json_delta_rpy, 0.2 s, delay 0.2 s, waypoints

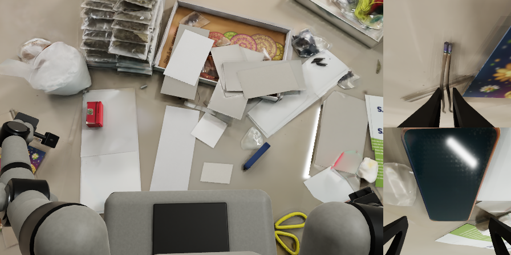R 141 -585 56, 17 -39 -90, 92 39 0, 88. L 405 563 24, 13 43 -89, -96 29 0, 13. Camera 106 49 999, 31 -6 -95, -2 -100 6

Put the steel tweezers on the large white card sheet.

{"right": {"position": {"x": 0.1, "y": 0.6, "z": -0.1}, "rotation": {"roll": -0.3, "pitch": 0.5, "yaw": -0.2}, "grip": 1.00}, "left": {"position": {"x": 3.3, "y": -8.0, "z": 8.8}, "rotation": {"roll": -0.4, "pitch": 0.2, "yaw": -0.9}, "grip": 0.00}}
